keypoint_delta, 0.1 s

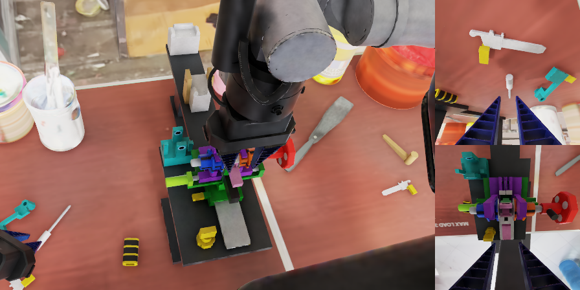R 114 565 333, -1 100 3, 97 0 26, 37. L -237 808 280, 25 86 44, -89 1 46, 25. Camera 856, 11 83 54, 99 -14 0

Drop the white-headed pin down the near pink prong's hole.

R500500500495499499504499501 L498500501501500497493501501
